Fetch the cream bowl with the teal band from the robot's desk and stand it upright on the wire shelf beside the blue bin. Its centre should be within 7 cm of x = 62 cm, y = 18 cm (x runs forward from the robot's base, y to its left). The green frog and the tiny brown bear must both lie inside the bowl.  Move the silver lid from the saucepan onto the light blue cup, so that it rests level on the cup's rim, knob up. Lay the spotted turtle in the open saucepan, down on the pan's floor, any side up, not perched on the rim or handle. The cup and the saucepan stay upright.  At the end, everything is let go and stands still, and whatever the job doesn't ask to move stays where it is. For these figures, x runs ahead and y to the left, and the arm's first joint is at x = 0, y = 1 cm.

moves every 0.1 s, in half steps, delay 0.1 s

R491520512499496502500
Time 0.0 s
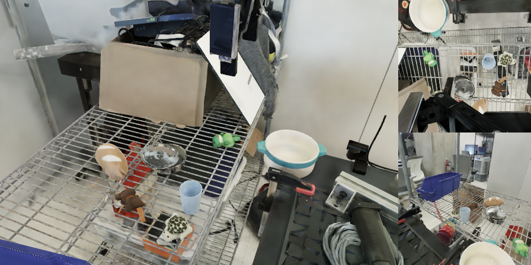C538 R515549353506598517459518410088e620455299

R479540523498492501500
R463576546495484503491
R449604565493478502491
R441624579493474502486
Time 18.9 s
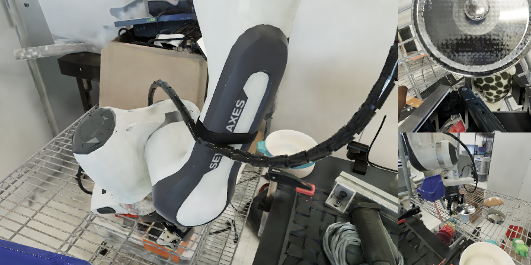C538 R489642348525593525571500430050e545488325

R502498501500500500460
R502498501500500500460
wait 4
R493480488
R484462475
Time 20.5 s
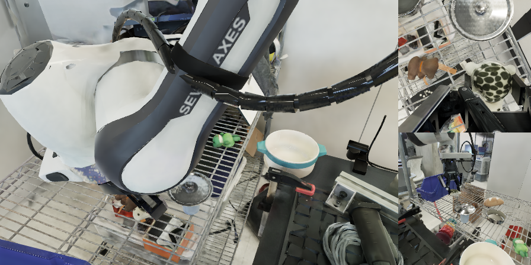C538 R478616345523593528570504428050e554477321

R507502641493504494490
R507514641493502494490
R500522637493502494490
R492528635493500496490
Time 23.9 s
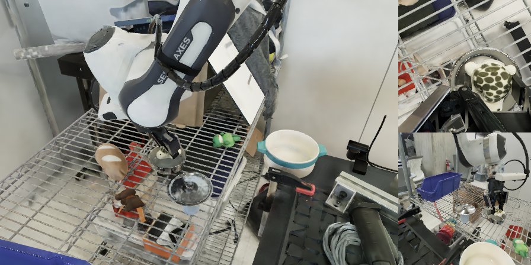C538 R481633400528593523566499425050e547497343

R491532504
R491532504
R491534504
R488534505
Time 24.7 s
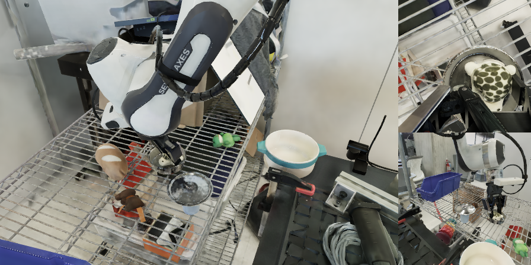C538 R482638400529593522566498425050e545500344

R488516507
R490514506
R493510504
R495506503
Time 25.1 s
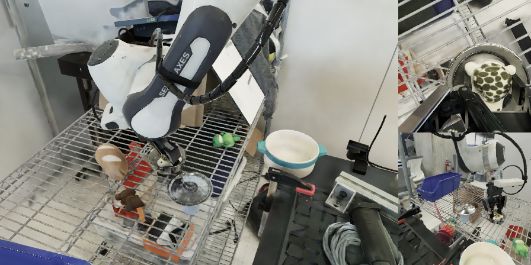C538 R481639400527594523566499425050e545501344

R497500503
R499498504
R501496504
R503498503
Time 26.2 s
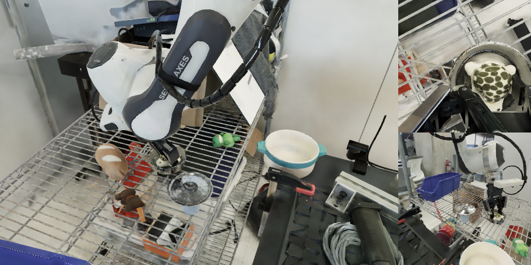C538 R480640401527593524566500425050e544502344

R502498499498500499509
R502498499498500499509
hold
hold
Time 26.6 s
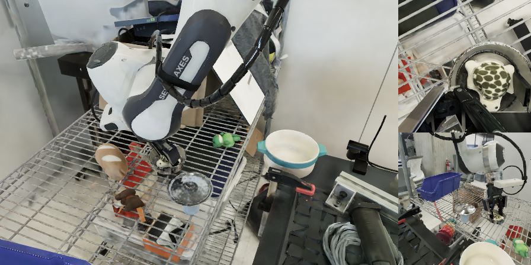C538 R481640401527593524566500425058e545502344

hold
R501498496
R501498496
R501498496
R501498496
hold
R501484496
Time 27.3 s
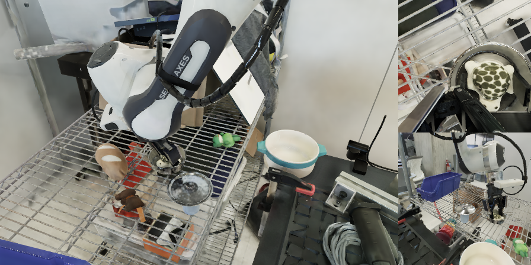C538 R481640401527593524566500425058e545501344

R501468498
R506452500
R511440499498502501500
R548434499495504503500
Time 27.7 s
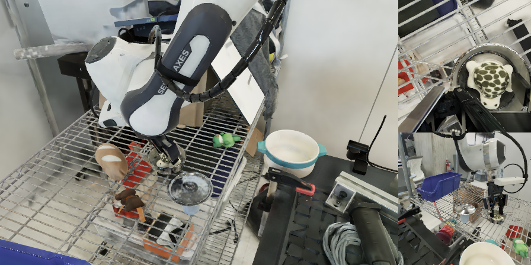C538 R480637401527593524566500425058e546499344

R584434496490506506500
R628436495488508507494
R655436495484510512494
R672438491484510514491
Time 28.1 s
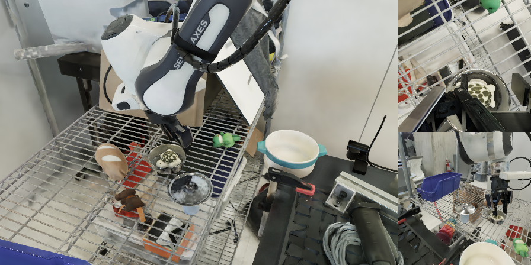C538 R491628403527594520564498423055e553490345

R678436486483510516500
R677434482483510516493
R671434480485510517500
R665436481487510517494
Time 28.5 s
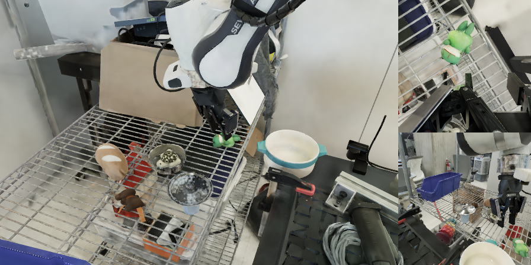C538 R521620405524597510559494419045e571474344

R658438483487510517500
R626462485489510516495
R594484488494508515500
R549496488497504512500
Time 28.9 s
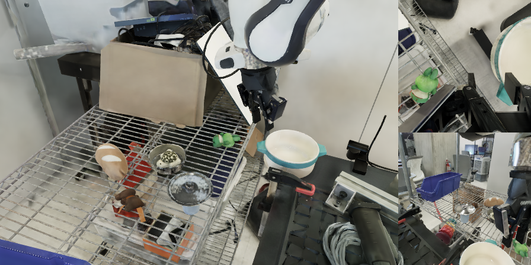C538 R542614405520598502555491417041e583466341

R515500492500502508500
R495498496502500507500
R487494501502500507500
R487494503502500507500
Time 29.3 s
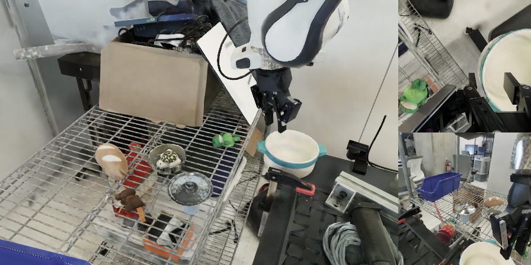C538 R548615403518598501555490417040e586465340

R487492503502502507500
R491494502
R496494501
hold
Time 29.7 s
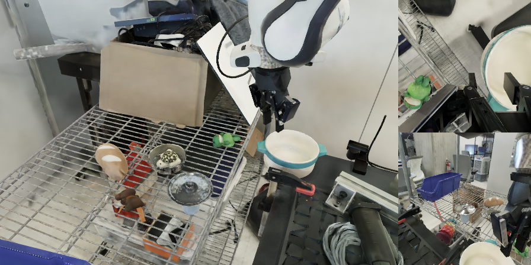C538 R546615403516599501554492416040e586464340

hold
hold
hold
hold
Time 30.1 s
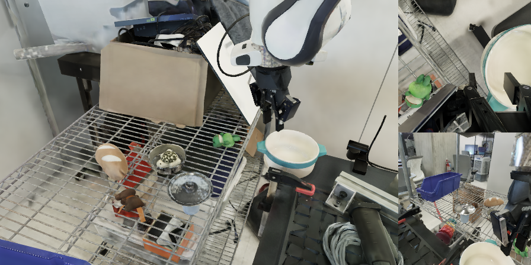C538 R546614403515599502554493416040e587464339

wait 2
R503518505
R504532507
R506542508
R506546510
R504546507
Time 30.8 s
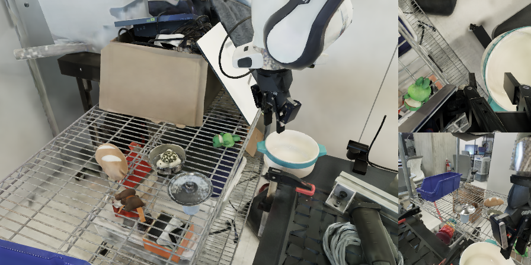C538 R547616403515599502554493416040e586465340

R504540507
R502536507
R502532507
R502530507
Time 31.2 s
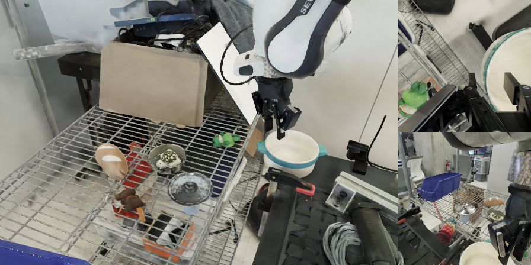C538 R548621403514599501553493416040e584467343

R504530507
R502524507
R502520507
R500516506
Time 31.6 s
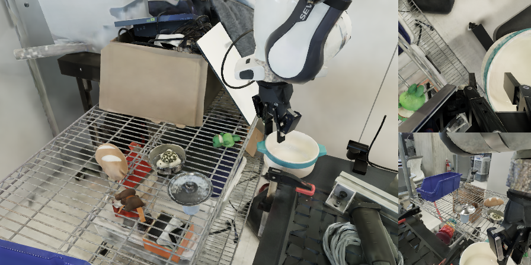C538 R548623403514599501553493416040e584468344

R500514508
R500512508
R502512509
R500512508
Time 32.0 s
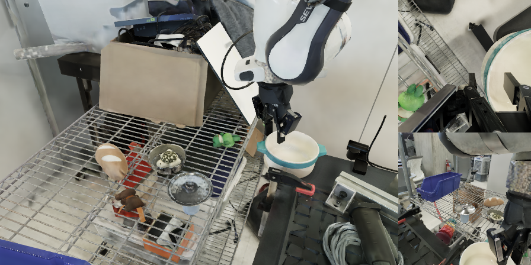C538 R549623403514599501554493416040e583468345

R498510508
R496506507
R496502505
hold
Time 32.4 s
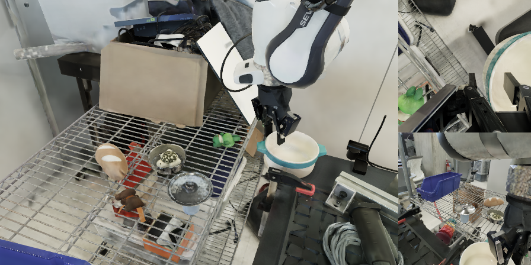C538 R549625404515599502555493416040e582469346

hold
hold
hold
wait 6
R502498499500498500460
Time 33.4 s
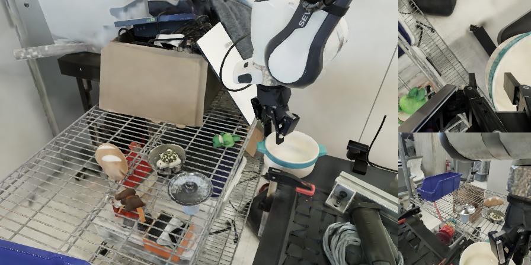C538 R548625404515599502554493416040e582469346

R502498499500498500460
R502498499500500500463
R501498496500500500473
R501498496500500500483
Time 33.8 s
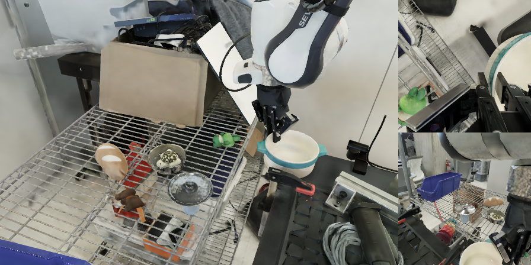C538 R548625404515599502554493416012e582469346

R501498498500500500493
R503498497500500500495
R502498499500500500495
R502498499500500500495
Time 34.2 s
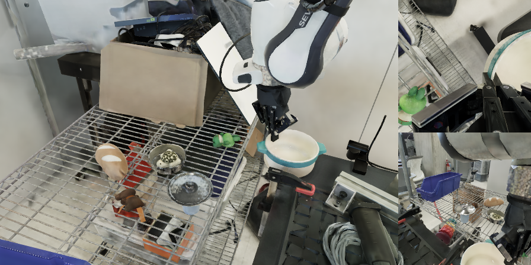C538 R548625404515599502554493416005e582469346

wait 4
R502472499500508500495
R500446500500518500495
R497402497500534500495
R489366493499546502495
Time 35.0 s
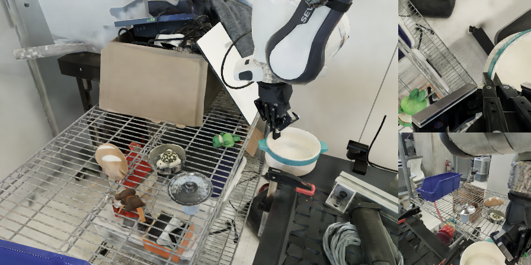C538 R549622404516599501550493414005e584467344

R469348475499556502495
R449344459499560504495
R417376432499562504495
R390412410497562503495
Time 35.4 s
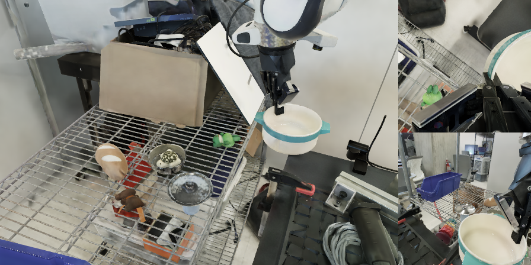C538 R547601402517599498525494403005e591460332

R373464395497562503495
R364500390495564503495
R363526392495564503495
R364536397495564503495
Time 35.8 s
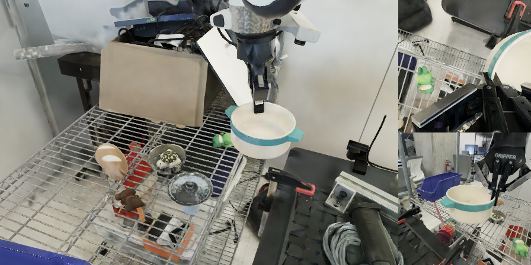C538 R530594386514599495494495400005e592458324

R361544402495564503495
R354546404495566503495
R350550405495566505495
R348550405495566505495
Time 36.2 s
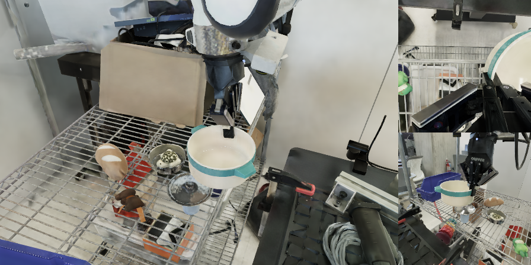C538 R513598370512599491463496407005e585460325

R348552405495566505495
R348554403495566503495
R350562403495566503495
R352570404495566503495
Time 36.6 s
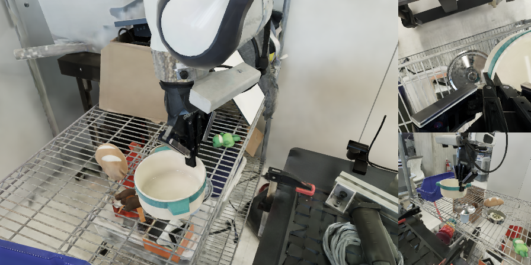C538 R495603355508599488435496424005e576464326

R366590414495564503495
R380608424495562503495
R410610451495552503495
R435606472495544503495
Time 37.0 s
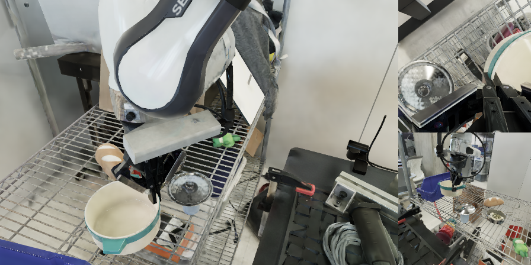C538 R479614341503599487415495447005e564471327

R455576492495528503495
R466548501496518501495
R472524505498510501495
R473512501498508501495
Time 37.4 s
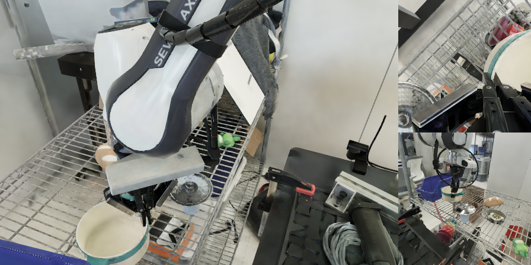C538 R475623339501599485409495458005e557477329

R476510498498506501495
R481512495
R485514496
R490514497
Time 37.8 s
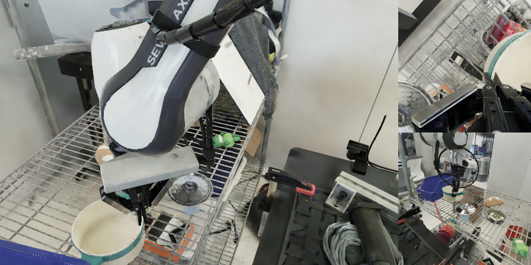C538 R473624339500599485408494460005e556478329

R494510500
R498504501
hold
R502496501
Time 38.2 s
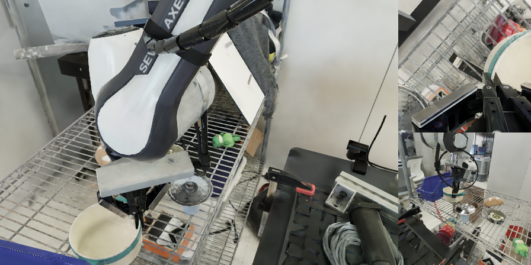C538 R472625339500599484408494461005e554479329

R502496501
R502496499
R502496499
R502496499
R502496499
R502496499
R502496499
R502510501
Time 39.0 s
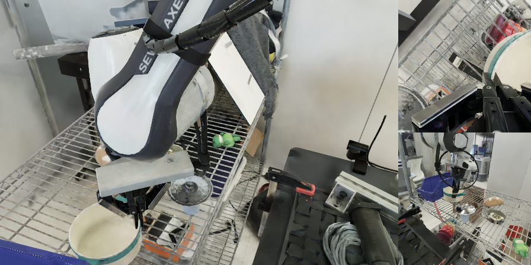C538 R472625339500599484408494461005e554479329

R500520500
R499530502
R498536501
R495532503
R495532503
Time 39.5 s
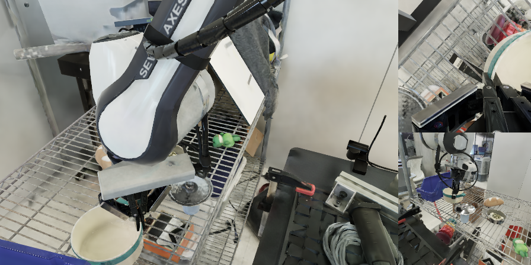C538 R472627339500599484408494461005e553480329

R495530503
R495530503
R495532503
R495528503
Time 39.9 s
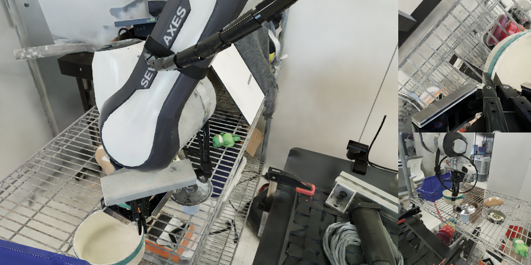C538 R473630338500599484408494461005e552482330

R493524502
R493518504
R491514504
R491512504
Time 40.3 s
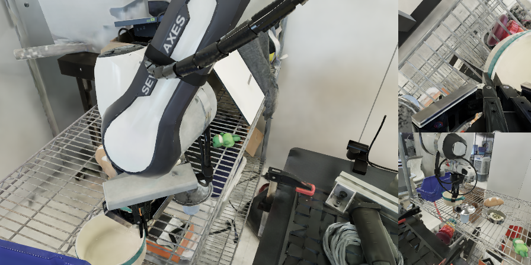C538 R473632338501599484408494461005e551483330

R491512504
R493512502
R495510503
R498506501
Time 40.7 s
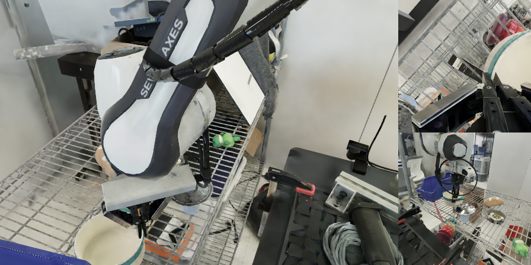C538 R472633339500599484408494461005e551483330

hold
hold
hold
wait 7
R502498501500500500521
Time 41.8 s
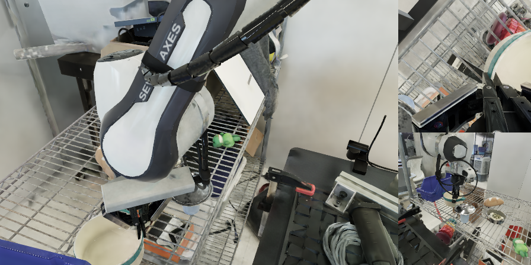C538 R472634339500599484408493461005e550484330

R502498501500500500521
R502498501500500500521
R502498501500500500511
hold
